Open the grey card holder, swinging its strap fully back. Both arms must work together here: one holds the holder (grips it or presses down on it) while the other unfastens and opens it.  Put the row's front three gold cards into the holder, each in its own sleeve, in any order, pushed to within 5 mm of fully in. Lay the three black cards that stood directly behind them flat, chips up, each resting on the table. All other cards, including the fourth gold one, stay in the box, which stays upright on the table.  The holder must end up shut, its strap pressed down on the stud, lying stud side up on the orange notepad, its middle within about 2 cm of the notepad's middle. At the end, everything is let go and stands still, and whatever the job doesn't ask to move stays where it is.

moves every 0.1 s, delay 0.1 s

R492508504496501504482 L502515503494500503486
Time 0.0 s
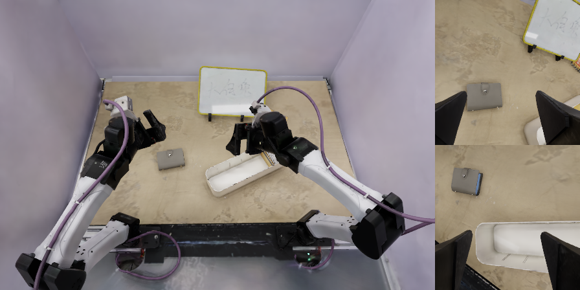C560 R520691362445559559583541537088 L447676366508544589592462510089

R484516508491501508482 L504530506489500505486
R480520510490501509486 L505536508487500506489
R474521512488501512480 L504542509484499508485
R472516513489502515481 L503543508484498508486
R473509514492502516486 L501536507487498508490
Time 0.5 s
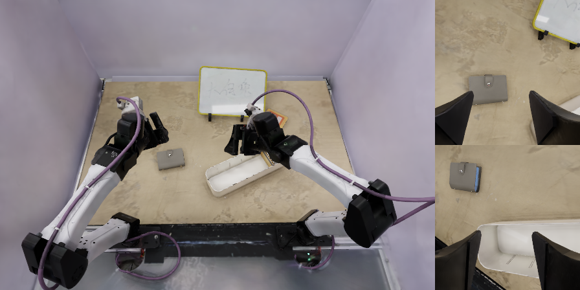C560 R516700363444565551582548530059 L450687369507557582594469513066

R471510515491502517481 L501536508486498508485
R470511515490502517482 L501536509486498508486
R472509514491502516487 L501531509488498508489
R471510514491502516481 L502531511488498508492
R469508515491502518482 L503528512488498508493
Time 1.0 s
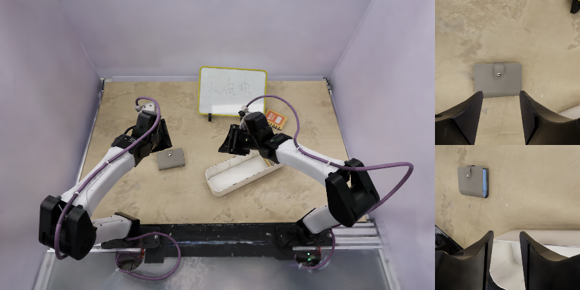C560 R507710367437565543576562517032 L451705370501575566597482518046

R471505515492502517486 L503524513490498507495
R470508515491502517482 L503529513488498508500
R469507515491502517483 L502532511487498509500
R471502516493502517490 L502527512488498508500
R469503516492502518500 L500516508493498506500
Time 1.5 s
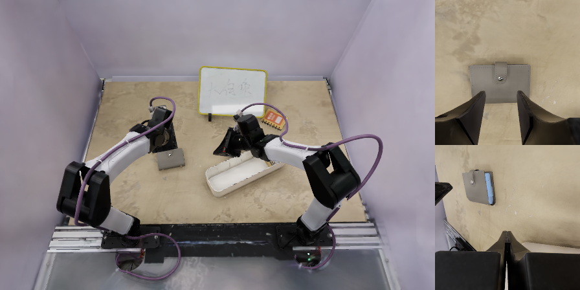C560 R499721369431563535568574500000 L454721375494587549598495520040

R468499517493502518500 L498503504498498504500
R467496517494501518500 L497493503501498503500
R474493515497500514500 L497491504502498502500
R479501510496500511500 L497491504502498502500
R484508506496501508500 L497492504502498502500
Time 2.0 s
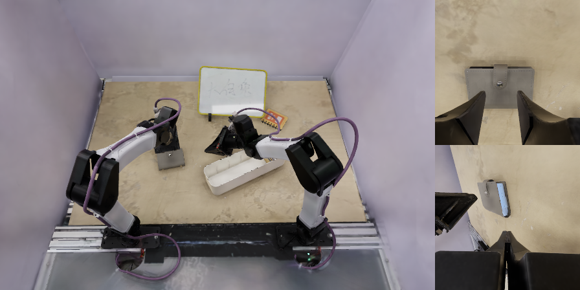C560 R491723374423555532555583491000 L454724375492588546598498521040

R484507504495500507500 L497493504502498502500
R483498505498500508500 L498495502
R482491504500499509500 L499498501
R481490505501498509500
R481490504501498509500
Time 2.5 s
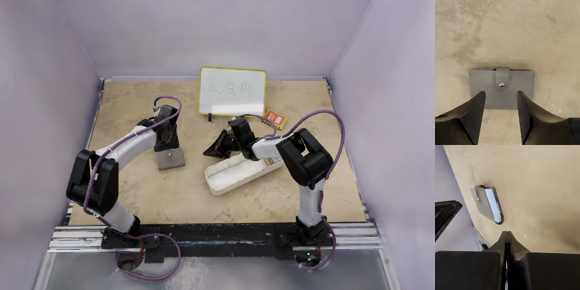C560 R489730374423556530553583482000 L453722376489588547597500523040

R481491504500498509500
R482488505501498508500
R483485505503498507500
R485483505504497506500
R486483505505497506500
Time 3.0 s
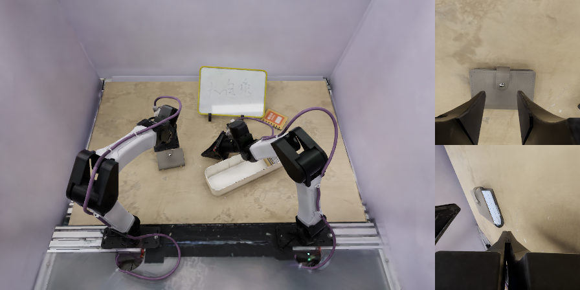C560 R488732374421555528550584477000 L453722376489588547597500523040

R487484504504497506500
R488484504504497505500
R489487503504498504500
R493491502503498503500
R497496500
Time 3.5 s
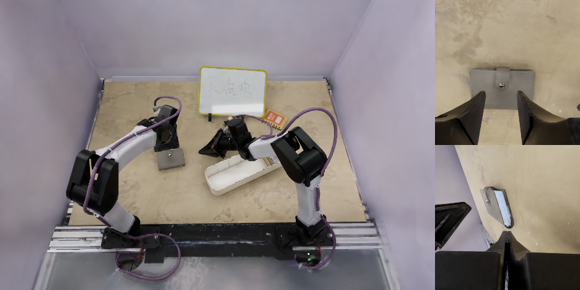C560 R484728375418550528546587482000 L453722376489588547597500523040

hold
R501502501
R502502501
R502502501
hold
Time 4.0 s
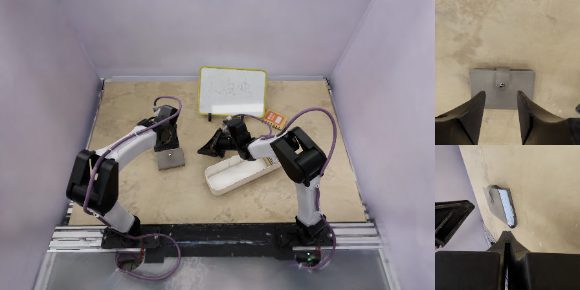C560 R484728375417549528546587482000 L453722376489588547597500523040

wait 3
L500509499500501500495
L500516498500502500495
L500522498
L499527494
L499524494498503500500
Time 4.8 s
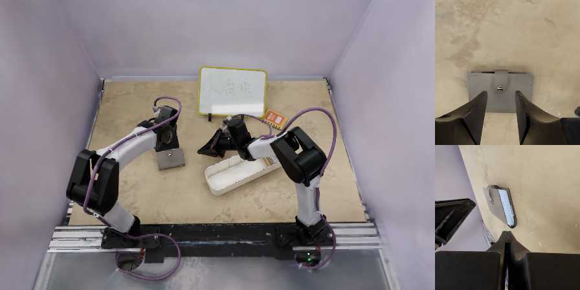C560 R484728375417549528546587482000 L453724376490587549597498523036

L499522495498503500500
L499521496498503501500
L499519495497502501500
L499521494496502501500
L498521493496502501500
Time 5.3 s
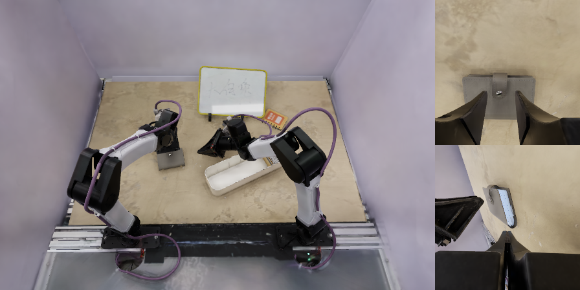C560 R484728375417549528546587482000 L454727377491586550597498522036

L498522493497502501500
L497522492496502501500
L498519493496502501500
L498516493497502501500
L498514493497502501500
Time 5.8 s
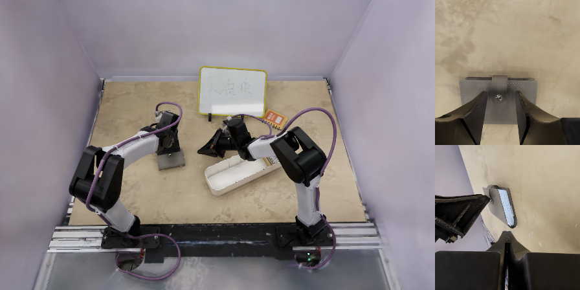C560 R484728375417549528546587482000 L454730377491586550597498522036

L497514493497502501500
L497513492496502501500
L497513492496502501500
L498512492496502501500
L499508494497502501500
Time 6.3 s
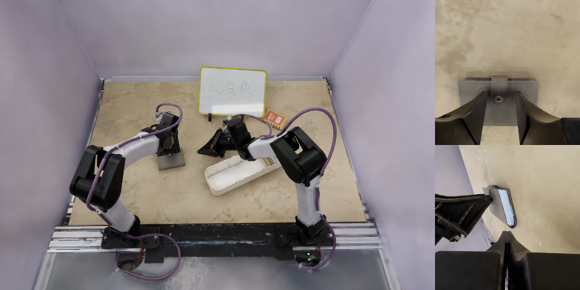C560 R484728375417549528546587482000 L454732376491587549598498521036

L500504497
L499504497
L499504497499500500474
L499504497499500500474
L498504497498499501480
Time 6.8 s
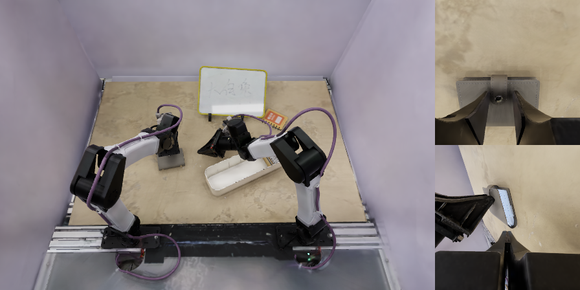C560 R484728375417549528546587482000 L454732376491587549598498520019

L498504496498499501491
L499504496498500500491
L499504496498500500491
L498504496
L499504496
L499504496
L500504496
L500498497
L500492498499500500490
L512492497499502500490
L522492496499504500490
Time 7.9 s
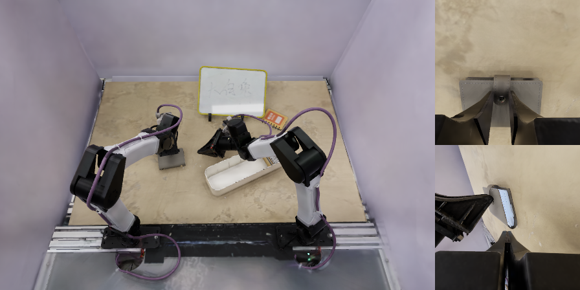C560 R484728375417549528546587482000 L454732376491587549598499520019

L525492496499504500490
L527492498499503500490
L521492501500501499490
L518491503500500499490
L516491503
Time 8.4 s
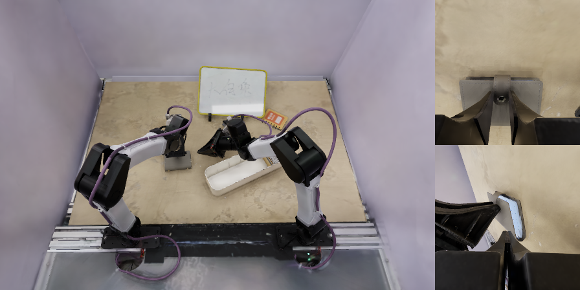C560 R484728375417549528546587482000 L462732374494588548599500512019

L514491503
L513491503501499499490
L509491504
L507493504
L505494505
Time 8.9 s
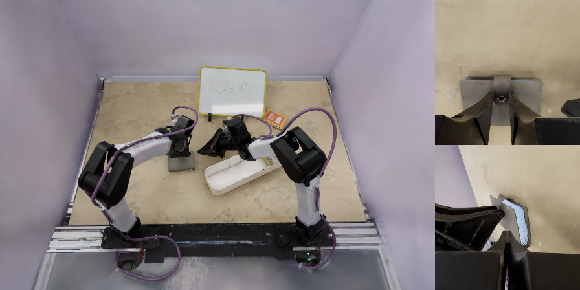C560 R484728375417549528546587482000 L466732373495588547599500510019

L504496505501497499490
L504499505501497499490
L504499505501497499490
L504498505502497499490
L504498505501498499490
L504498505501498499490
L504498505501497499490
L504498505501498499490
L504498505502498499490
L504498505502498499490
L504498505502498499490
R487502495500502500500 L502499502501499499490
R477504490500503500500 L500500500500500500490
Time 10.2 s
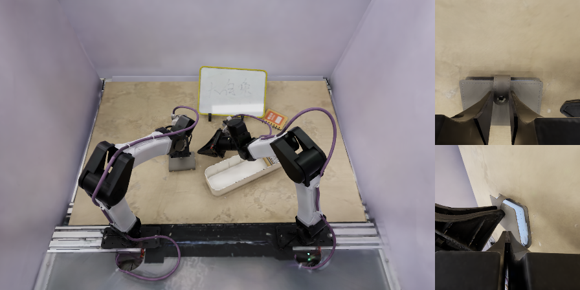C560 R484728375418549528546587482000 L466732373495588547599500510019

R476504490500504500500
R478508491500503501500
R484513498500503501500
R491517505499504501500
R493518504499503501500
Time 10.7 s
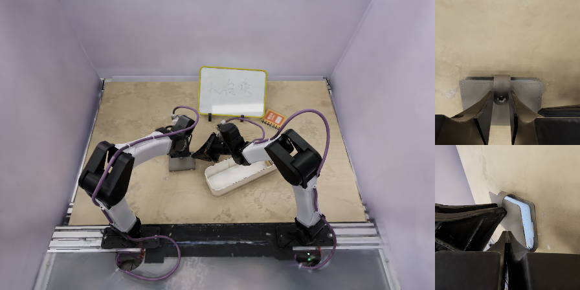C560 R478731371419551529548586482000 L466732373495588547599500510019

R492513503500502503500
R492509502501501503500
R493508501
R494508500
R495508499 L500499501495500499490
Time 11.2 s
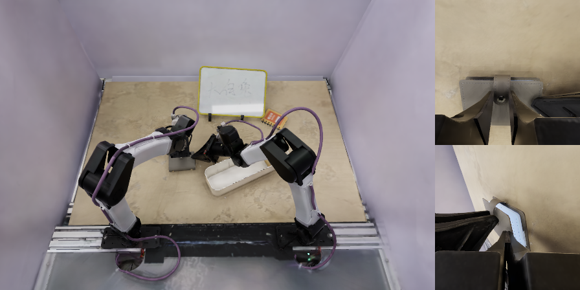C560 R477733372418549530546587482000 L466732373495588547599500510019

R496508499 L500499502490500499490
R496508499 L500499502484500499490
R496509498 L500499502481500497490
R496509498 L500499502479500496490
R497509497 L501499502477500496490
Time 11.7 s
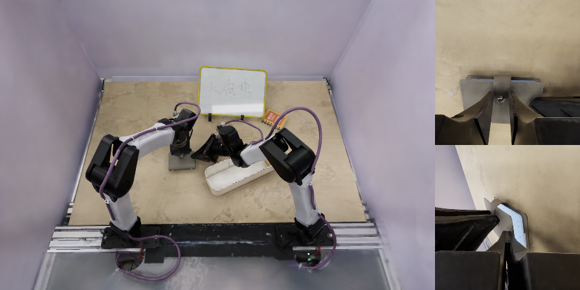C560 R477733372418547531544588482000 L466733374494595532599503510019

R499509497 L502498502475500495490
R500509497498500498500 L502498502474500495490
R500509497498500498500 L502499502475499495490
R500509497498500497500 L502499503476499495490
R501508497498500497500 L502499502484498496490
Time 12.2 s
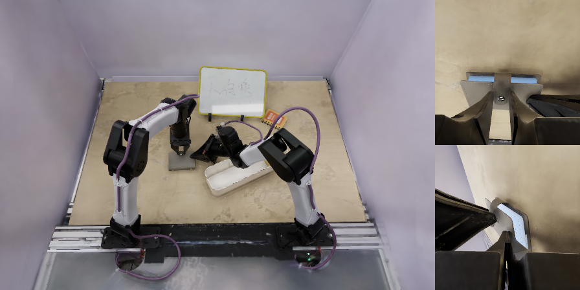C560 R476733372417547531543588482000 L466732375497600503600503508019

R501508497498500497500 L502499501491498497490
R501507498498500497500 L501500501497498497490
R501507497498500497500 L501500501499498498490
R501507497498500497500 L501500501499498498490
R501508497498500497500 L501500501499498498490
R501507498498500497500 L501500501499498498490
R501507497498500497500
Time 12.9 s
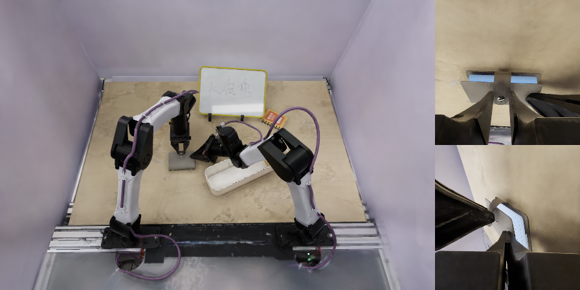C560 R476733372417547531543588482000 L466732376497600492600503508019

R501507497498500497500
R501508497498500497500
R502507497498500497500
R502507497498500498500
R502507497498500498500
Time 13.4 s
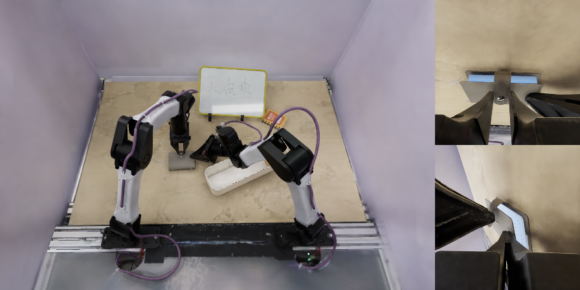C560 R476733372417547532543588482000 L466732376499600491600502509019

R502507497498500498500
R502507497498500498500
R502507497498500498500 L501500501501500499514
R502507497498500498500 L501500501501500499505
R502507497498500498500
R502507497498500498500 L497498497499501501495
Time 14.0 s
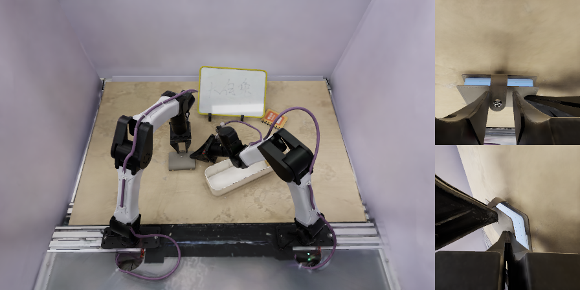C560 R476733372417547532543588482000 L466733378501600493599500511025

R502508497498500497500 L499497494
R502507497498500497500 L499497494498502501500
R502507497498500498500 L499497494498502501500
R502507497498500498500 L498497495498502501510
R502507497498500498500 L498497495498501501510
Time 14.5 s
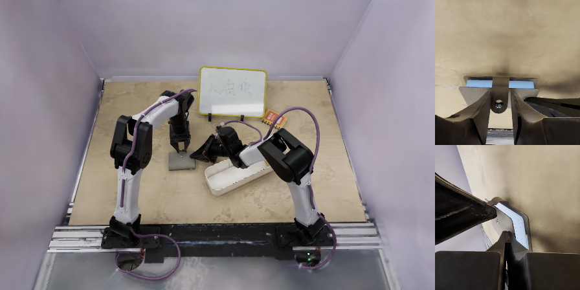C560 R476733372417547532543588482000 L466733378501600493599500512026

R502507497498500498500 L498498496499501501508
R502508497498499497500 L497498497
R502507497498500497500 L498498499
R502507497498500498500 L498499499
R502507497498500498500 L498497495507502501500
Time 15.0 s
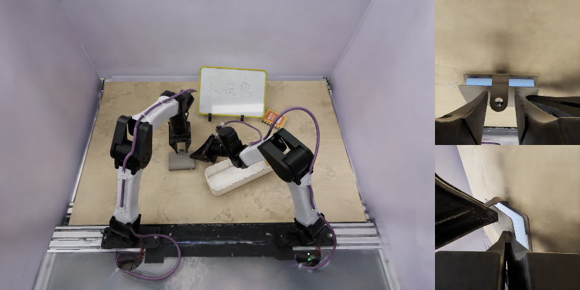C560 R476733372417547532543588482000 L466733377501600492599500512034

R502508497498499497500 L498496492515503501500
R502507497498499497500 L498493489521503501500
R502507497498499498500 L501488493527503501500
R502507497498500498500 L504489501524501500500
R502508497498500498500 L504490507519499499500
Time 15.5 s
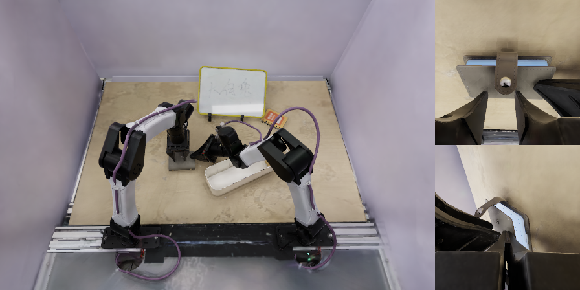C560 R476733373417547532543588482000 L465732367499600501600501506034

R502508497498500498500 L504492511513497499486
R502508497498499498500 L502496511509497499486
R502507497498500498500 L500497509507497500469
R502507497498500498500 L499496509507496500479
R502507497498499498500 L500495510507496500487
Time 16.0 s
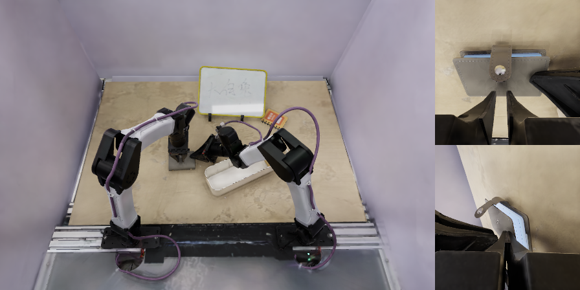C560 R476733373417547532543588482000 L466731366500600509600500505007

R502507497498499498500 L500495510507497499500
R502507497498500498500 L500494510507497499500
R502507497498500498500 L500494508506498499500
R502508497498500498500 L500496507504498500500
R502507497498500498500 L500499504
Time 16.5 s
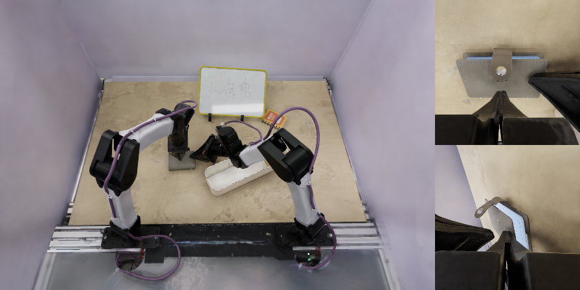C560 R476733373417547532543588482000 L466730368500599515600499507000

R502507497498500498500 L499503509
R502507497498500498500 L499504515
R502507497498500498500 L499505522
R502507497498499498500 L500507528
R502508497498500498500 L496513526
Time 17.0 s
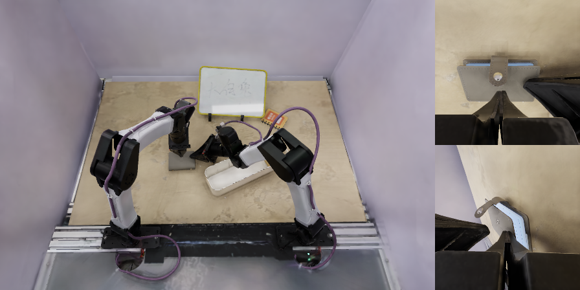C560 R476733373417547532543588482000 L467729374500598518600498508000

R502507497498500498500 L495516522497501501500
R502507497498499498500 L494518517496502501500
R502507497498499498500 L496519516497503501500
R502507497498499497500 L498518516498503500500
R502508497498499497500 L499518516498503500500
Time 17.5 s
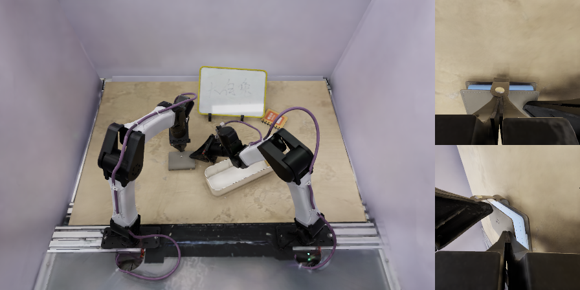C560 R476733373417547532543588482000 L466733379499599517600499510000

R502508497498500497500 L499516513498503500500
R503508497498500498500 L499513511498503500500
R502503496498501498500 L499502506
R501498495498502498500 L499492503
R502493495498502498500 L493487500498502492500
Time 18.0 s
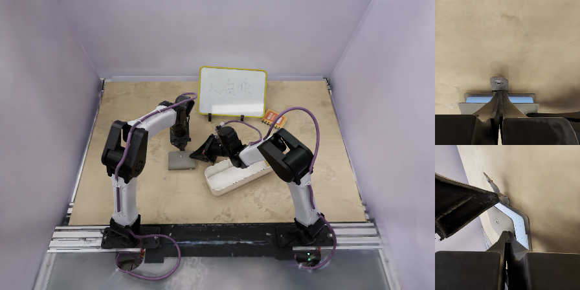C560 R476733373418547532543588482000 L466735382499598517600499509000

R503487495498502498500 L487485495498501484500
R508484497498501498500 L482485491497501477500
R512480498 L481483490499501473500
R518482502 L487485492500503470500
R523483506 L492489491501505468500
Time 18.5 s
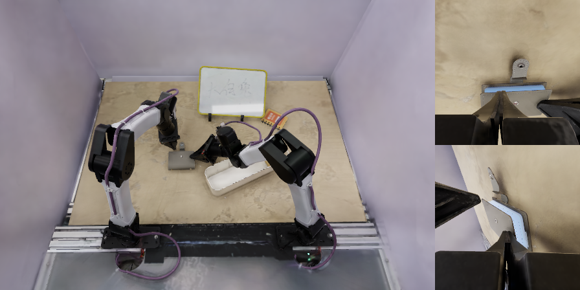C560 R476733372420551533546586479000 L457731380514598517598484515000

R524486508 L494493490501506467500
R525489509502499503500 L493494490502506467500
R521491508503500503500 L494494491503506466500
R517493507503500502500 L494493491504505466500
R514492507503501502500 L495495491505505465500
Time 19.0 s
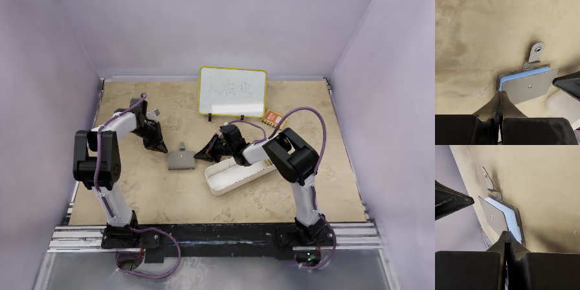C560 R482735372420553530548585477000 L449731375546587517585451519000

R509487508504500503500 L496497491506505465500
R507486507504501503500 L502497494505506472500
R507486507504501503500 L505503494504506474500
R507486507503501504500 L507507493503506475500
R507486507503501504500 L506510491502505475500
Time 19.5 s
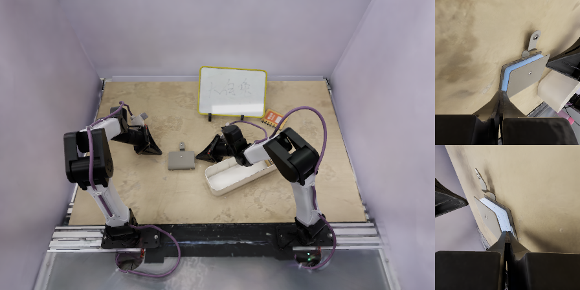C560 R482735372420553530548585478000 L445731374567571520570430515000

R507487506503501504500 L504507493501503479500
R504486504503500503500 L506505496502502481500
R499486501503499503500 L509503497503502481500
R496487500503498503500 L510505497503502481500
R495488501503498503500 L508507496501501480500
